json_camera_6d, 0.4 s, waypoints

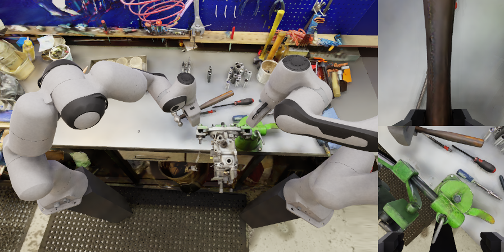R 277 -43 873, -4 45 89, 72 -60 34, 78. L -13 -60 1163, 0 46 89, 47 79 -40, 24. Camera 1077, 1 -45 -89
{"right": {"position": [0.277, -0.043, 0.873], "rotation": [-0.689, -0.659, 0.302, 0.723, -0.602, 0.339], "gripper": 0.078}, "left": {"position": [-0.013, -0.060, 1.163], "rotation": [0.884, -0.415, 0.216, 0.468, 0.787, -0.402], "gripper": 0.024}}

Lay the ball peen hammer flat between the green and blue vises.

{"right": {"position": [0.277, -0.043, 0.873], "rotation": [-0.689, -0.659, 0.302, 0.723, -0.602, 0.339], "gripper": 0.078}, "left": {"position": [-0.012, -0.065, 1.160], "rotation": [0.886, -0.411, 0.216, 0.464, 0.792, -0.397], "gripper": 0.000}}
